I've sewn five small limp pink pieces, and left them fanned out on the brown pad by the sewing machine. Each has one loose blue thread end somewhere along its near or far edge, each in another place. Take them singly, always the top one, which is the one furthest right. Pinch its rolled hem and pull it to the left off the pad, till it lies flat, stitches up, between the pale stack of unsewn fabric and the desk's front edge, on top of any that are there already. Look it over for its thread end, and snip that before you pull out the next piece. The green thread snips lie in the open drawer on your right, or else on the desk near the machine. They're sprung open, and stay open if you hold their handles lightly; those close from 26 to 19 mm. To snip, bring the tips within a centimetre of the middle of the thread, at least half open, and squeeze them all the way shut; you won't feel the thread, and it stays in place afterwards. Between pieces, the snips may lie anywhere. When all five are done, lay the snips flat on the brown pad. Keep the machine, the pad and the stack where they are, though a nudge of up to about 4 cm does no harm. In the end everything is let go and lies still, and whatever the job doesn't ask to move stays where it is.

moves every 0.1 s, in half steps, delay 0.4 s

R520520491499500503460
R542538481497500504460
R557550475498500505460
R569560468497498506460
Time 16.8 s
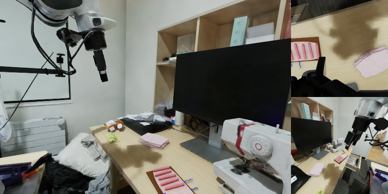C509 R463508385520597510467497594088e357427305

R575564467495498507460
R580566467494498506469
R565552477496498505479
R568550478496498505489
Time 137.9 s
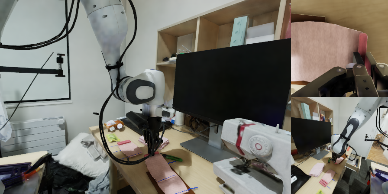C509 R509583392500600501452499588008e442433348

R435472552
R432474559499494498493
R443476546
R442478548
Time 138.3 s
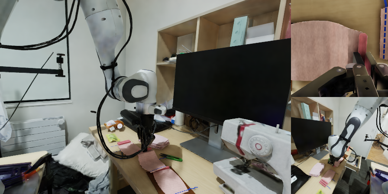C509 R500583402499600501449499586008e440433352

R440482552499498498493
R436486561499496498493
R446486551
R445492554
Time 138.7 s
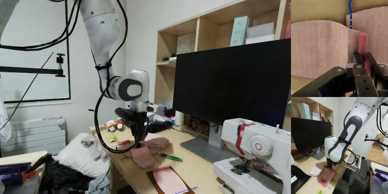C509 R494583410499600501447499585008e438433355

R450498553499498498493
R454500553
R459502553499498498493
R472498541
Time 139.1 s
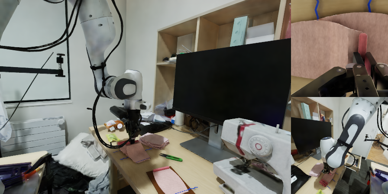C509 R486583418499600500445499583008e435433358

R480500534
R486500528
R487500526
R489500525
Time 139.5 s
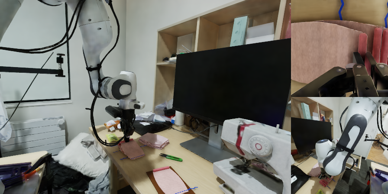C509 R478585425499600500444500583008e434434362

R488500523
R489498522
R491498521
R491496521
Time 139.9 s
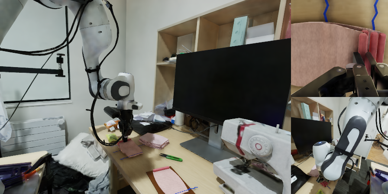C509 R476587429499600500444500583008e434436364

R493496516
R493496513
R496496509
R495496507
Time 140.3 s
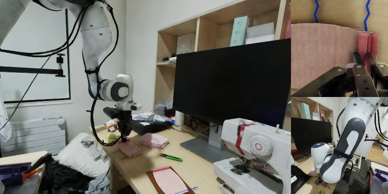C509 R474588431499600500444500583008e434436366

R495496507
R495496507
R497496506
R497496504
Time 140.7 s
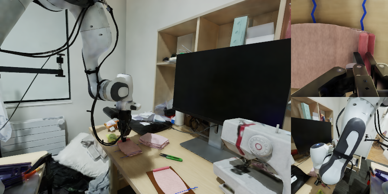C509 R474588432499600500444499583008e434437366

hold
R502496499
R503496498
R503496498
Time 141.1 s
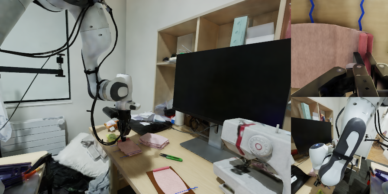C509 R473588433500600500444500583008e433437367

R503496498
hold
hold
hold
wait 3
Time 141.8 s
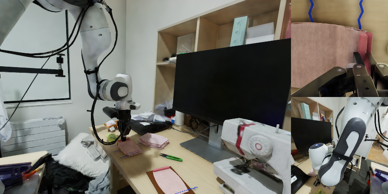C509 R474588433500600500444500583008e433437367

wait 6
R499498498500498500514
R499498498500498500511
R499498498500498500510
hold
hold
hold
hold
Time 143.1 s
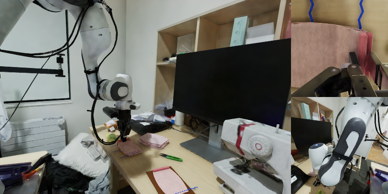C509 R474588433500600500444500583018e433437367

hold
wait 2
R515478489501506502522
R533458481501512502522
R559460470500528500519
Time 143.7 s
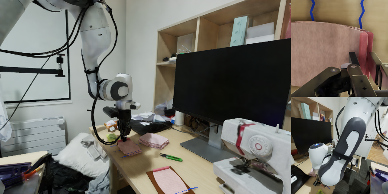C509 R474588433500600500443500582019e433436366

R574470464501540502510
R554486474501534502500
R557500475501538502500
R562506477501542502500
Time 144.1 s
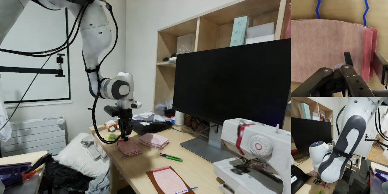C509 R477585431500600499446501584036e433436365

R563508478501540502500
R573510475501542502500
R581514473501546502500
R575518479501542502500
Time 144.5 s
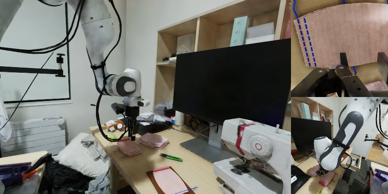C509 R486581425500600499460501592041e434434361

R580522478501544502500
R584524478501546502500
R577524482501542502500
R583524481501544502500
